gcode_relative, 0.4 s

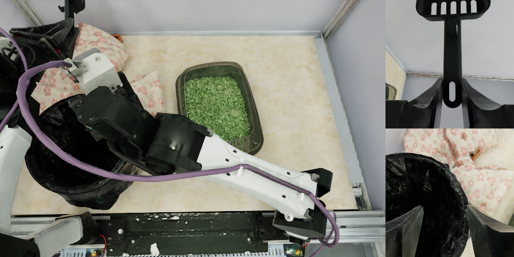R 263 182 331, 69 59 -42, 62 -78 -8, 56. L 447 271 370, 97 -26 -2, 3 4 100, 21. Camera 39 3 789, 35 -2 -94, -2 -100 1

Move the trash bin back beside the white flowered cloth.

T1 G91 G1 X7.1 Y-6.0 Z-1.7 A-0.3 B0.8 C-2.0 S55.8
T2 G91 G1 X0.0 Y0.0 Z0.0 A0.0 B0.0 C0.0 S0.0
